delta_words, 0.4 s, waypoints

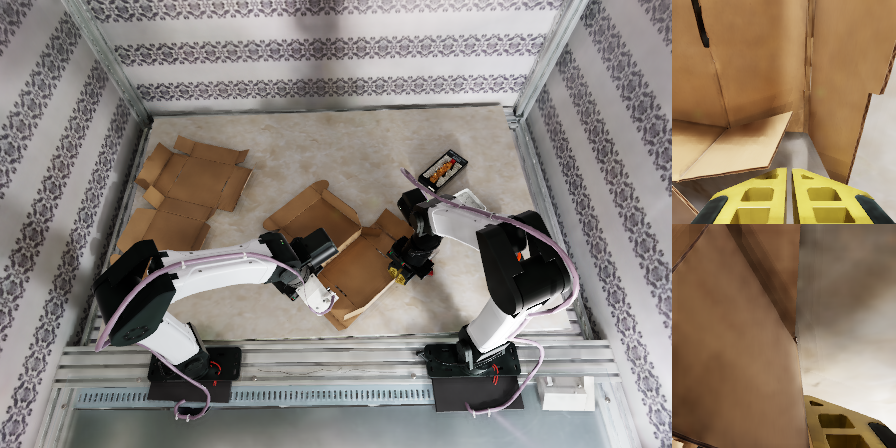R 125 911 361, -32 92 -22, 70 7 -72, 2. L -100 888 351, 5 97 25, -71 21 -67, 0. Camera 936, -2 87 49, 100 2 0

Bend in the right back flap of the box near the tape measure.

R right 2 down 13 tipright 1 close 2 L right 25 up 2 near 3 tipaway 1 ccw 1 tipright 1
